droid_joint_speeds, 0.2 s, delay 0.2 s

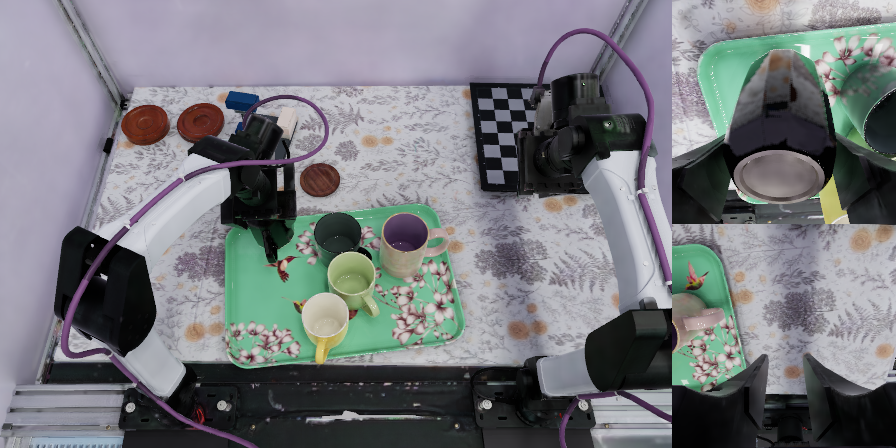R joints 2 81 85 -66 0 1, 302 -296 236, 48 1 -88, 0 -100 -1, 33. L joints -26 95 77 -53 -6 -26, 313 159 130, 35 -5 -94, 2 -100 6, 76. Camera -182 7 948, 51 2 -86, 0 -100 -3

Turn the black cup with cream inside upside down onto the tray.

[0.00, 0.00, 0.00, 0.00, 0.00, 0.00, 0.62, 0.00, 0.03, 0.02, -0.02, 0.00, 0.02, 0.61]
